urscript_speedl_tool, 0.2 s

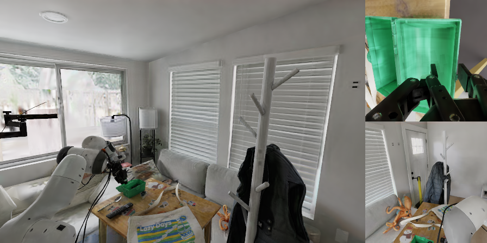R -388 642 1190, 54 76 -37, -62 66 44, 34. Camera 668, 0 15 99, 100 -3 0

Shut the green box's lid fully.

speedl(in_tool([0.000, -0.001, 0.030, 0.05, -0.02, 0.01]), a=5)
rq_move(156)
